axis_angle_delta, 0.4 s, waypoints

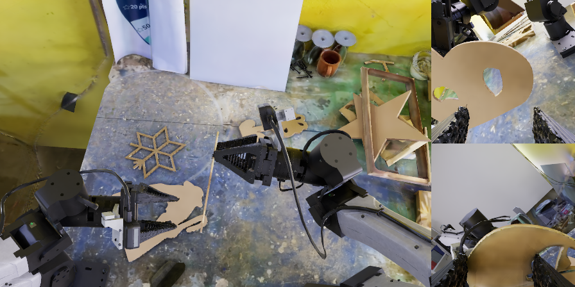R 204 -15 279, 6 100 8, 66 2 -75, 51. L 112 69 194, 11 -98 -14, -80 -1 -59, 51. Camera -79 -32 834, 47 4 -88, 9 -100 0

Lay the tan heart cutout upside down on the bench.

right position: -1.2 -0.5 3.4; rotation: 0.64 -0.77 -0.06 7.6; gripper: 1.1
left position: -0.7 -0.7 2.2; rotation: -0.55 -0.60 -0.59 5.1; gripper: 5.2
